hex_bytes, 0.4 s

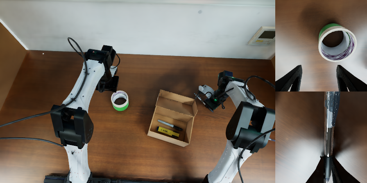R 394 833 328, -2 100 0, 79 2 61, 11. L -135 698 355, -1 100 -1, 99 0 -13, 50. Camera 848, 0 89 45, 100 0 0

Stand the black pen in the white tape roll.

7B97FE56D85C88D7E6EE57638B370568C8B887479B
